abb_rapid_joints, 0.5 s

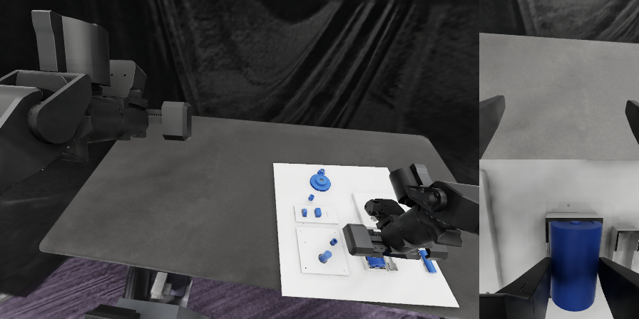R joints -4 82 47 -55 0 -6, 217 -264 42, 0 0 -100, 5 -100 0, 28. L joints -2 69 74 -43 0 -1, 352 241 290, 79 -2 -62, -1 -100 2, 86. Camera 43 40 553, 64 7 -77, 10 -99 0
T_ROB_R: MoveAbsJ [-3.7,81.7,47.1,-55.1,0.0,-6.4], vmax, fine, tool0;
T_ROB_R: g_MoveTo 28.2;
T_ROB_L: MoveAbsJ [-1.6,68.9,74.0,-43.4,0.0,-1.5], vmax, fine, tool0;
T_ROB_L: g_MoveTo 86.0;

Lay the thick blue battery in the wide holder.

T_ROB_R: MoveAbsJ [-4.0,82.2,45.7,-53.2,-0.3,-6.3], vmax, fine, tool0;
T_ROB_R: g_MoveTo 0.0;
